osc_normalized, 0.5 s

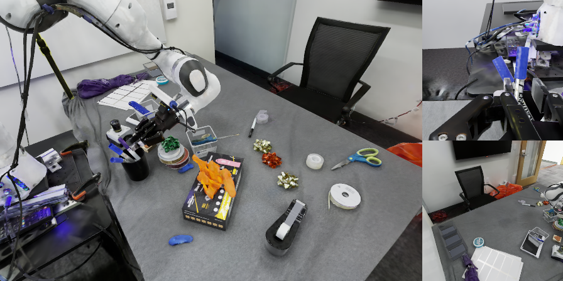R 336 -174 158, -96 -1 -28, 1 100 -7, 29. Camera 255 -751 616, 41 63 -66, 81 -59 -5

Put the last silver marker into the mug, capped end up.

[0.175, -0.001, 0.397, 0.000, 0.000, 0.000, 0.34]
